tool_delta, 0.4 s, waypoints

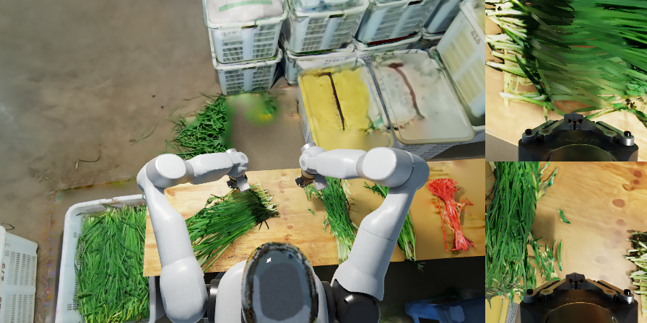R 237 1263 424, 0 100 0, -94 0 -34, 0. L -51 1359 455, -1 100 1, -90 0 -43, 0. Camera 1371, -2 92 40, 100 2 0

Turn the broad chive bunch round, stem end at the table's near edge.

R500500500 L523496501500501506500
